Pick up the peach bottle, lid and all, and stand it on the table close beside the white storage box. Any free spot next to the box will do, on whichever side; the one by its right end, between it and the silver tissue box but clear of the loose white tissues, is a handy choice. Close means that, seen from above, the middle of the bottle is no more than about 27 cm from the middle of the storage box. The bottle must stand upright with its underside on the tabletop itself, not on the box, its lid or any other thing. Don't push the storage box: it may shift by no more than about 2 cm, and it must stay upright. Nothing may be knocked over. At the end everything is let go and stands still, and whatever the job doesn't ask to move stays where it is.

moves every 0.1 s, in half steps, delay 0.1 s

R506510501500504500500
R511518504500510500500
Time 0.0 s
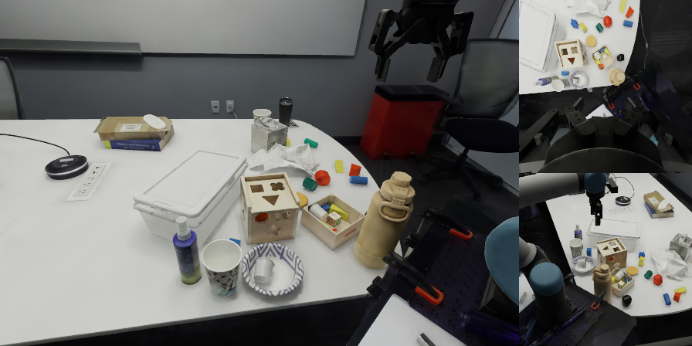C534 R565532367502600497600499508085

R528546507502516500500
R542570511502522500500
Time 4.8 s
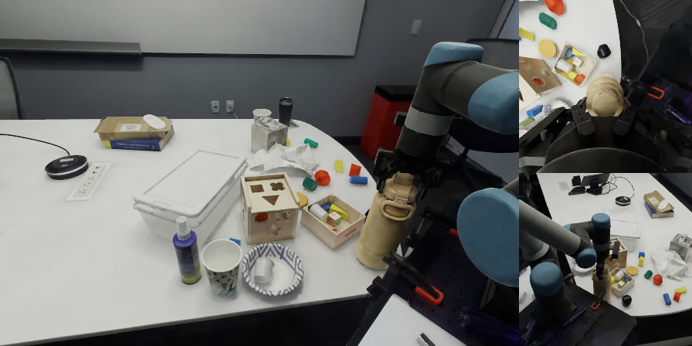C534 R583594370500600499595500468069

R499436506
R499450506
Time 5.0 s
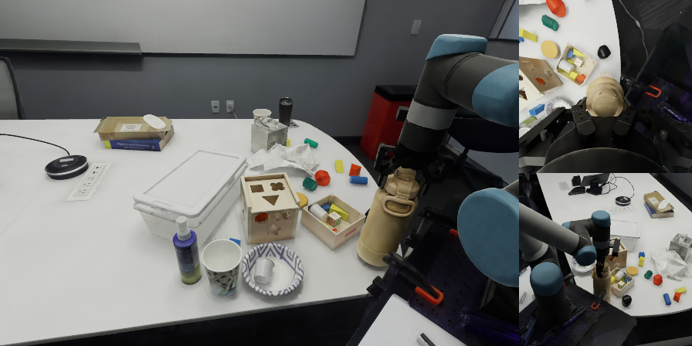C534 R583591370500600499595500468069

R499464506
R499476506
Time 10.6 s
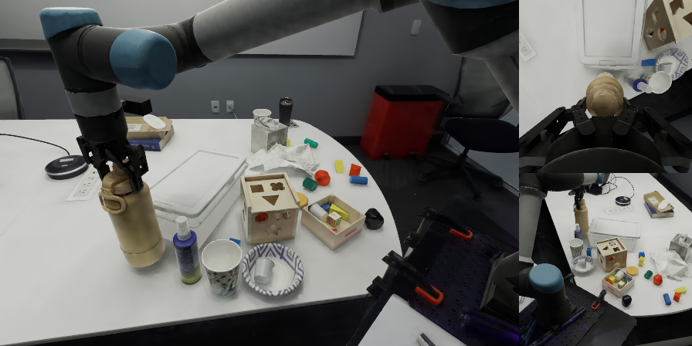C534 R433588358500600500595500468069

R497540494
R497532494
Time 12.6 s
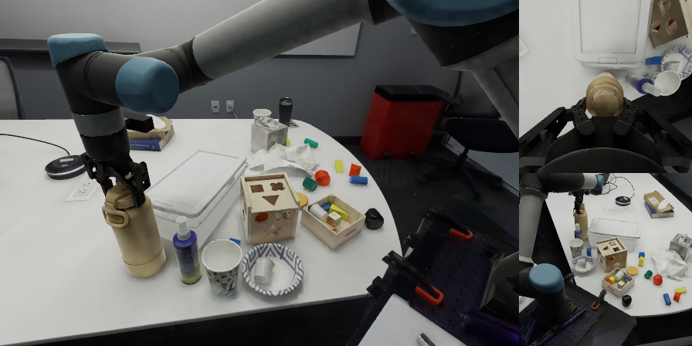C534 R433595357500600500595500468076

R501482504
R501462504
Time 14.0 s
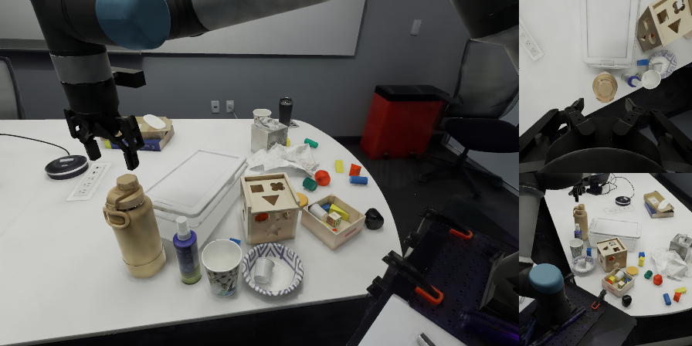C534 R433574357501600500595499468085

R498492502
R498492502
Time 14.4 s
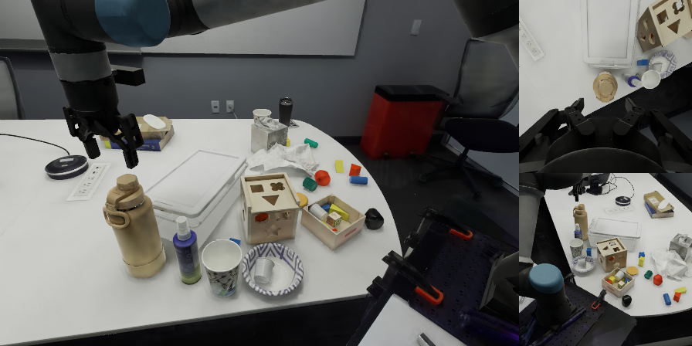C534 R433573357500600500595500468085

hold
hold
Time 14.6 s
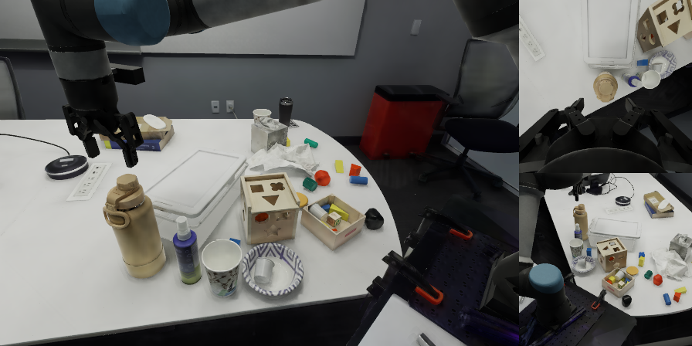C534 R433572357500600500595500468085

hold
hold
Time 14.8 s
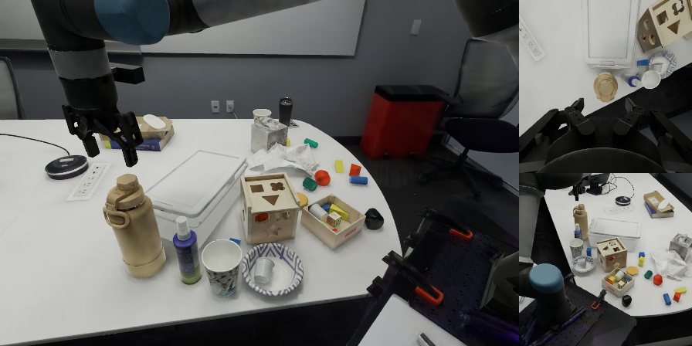C534 R433572357500600500595500468085

hold
hold
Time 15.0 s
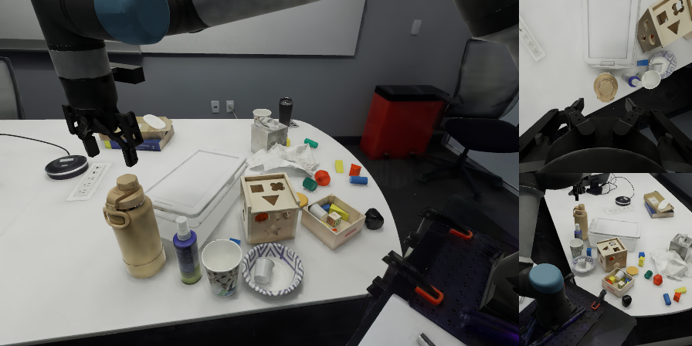C534 R433572358500600500595500468085

hold
hold
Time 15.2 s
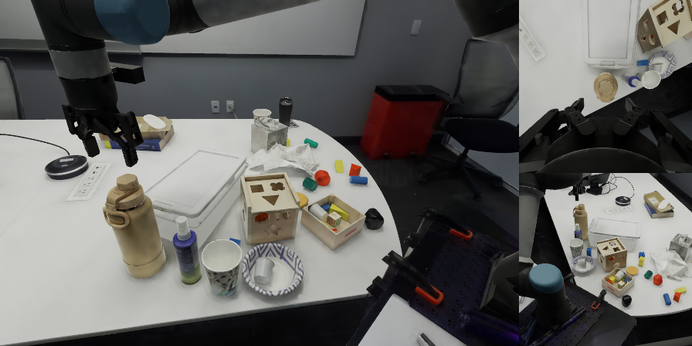C534 R433572358500600500595500468085

hold
hold
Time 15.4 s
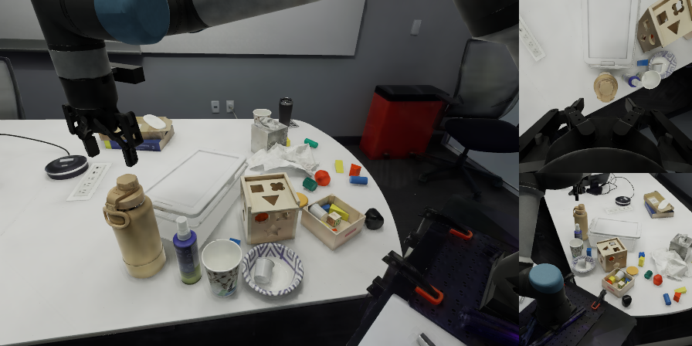C534 R433572358500600500595500468085

hold
hold
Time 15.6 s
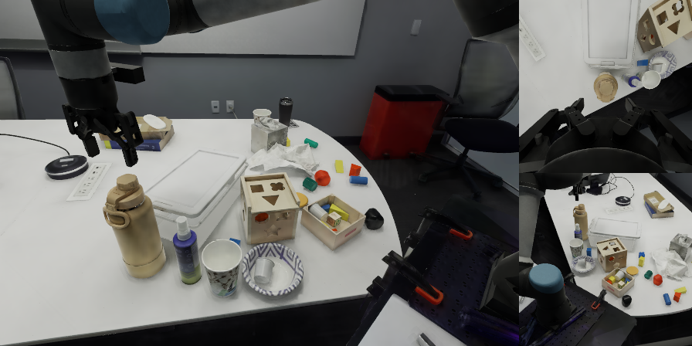C534 R433572358500600500595500468085

hold
hold
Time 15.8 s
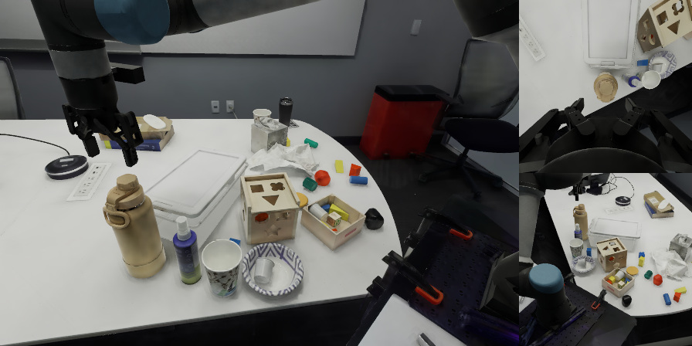C534 R433572358500600500595500468085

hold
hold
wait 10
done
